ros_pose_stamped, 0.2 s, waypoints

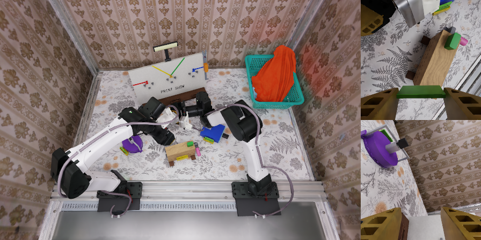R 333 85 121, -13 99 -7, 30 10 95, 41. L 197 83 172, 13 -42 -90, -74 -64 19, 46. Camera -165 4 949, 49 2 -87, 0 -100 -3
right_pose: {position: {x: 0.3330, y: 0.0853, z: 0.1207}, orientation: {x: -0.066, y: -0.727, z: -0.666, w: 0.153}}
right_gripper: {position: 0.0412}
left_pose: {position: {x: 0.1969, y: 0.0828, z: 0.1723}, orientation: {x: 0.895, y: -0.387, z: 0.145, w: 0.171}}
left_gripper: {position: 0.0456}

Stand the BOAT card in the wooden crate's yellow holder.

right_pose: {position: {x: 0.3479, y: 0.0859, z: 0.1363}, orientation: {x: -0.065, y: -0.715, z: -0.685, w: 0.125}}
right_gripper: {position: 0.0423}
left_pose: {position: {x: 0.1929, y: 0.0751, z: 0.1750}, orientation: {x: 0.937, y: -0.277, z: 0.181, w: 0.109}}
left_gripper: {position: 0.0345}
